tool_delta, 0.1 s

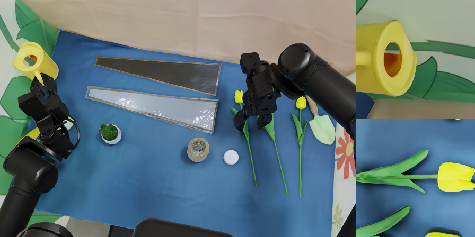R 223 939 244, 3 98 -20, 99 0 13, 51. L -414 879 371, -44 39 81, 88 -1 48, 13. Camera 1011, 0 96 27, 100 0 0

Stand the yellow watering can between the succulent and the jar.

R500500500500500500499 L502499500500500500487
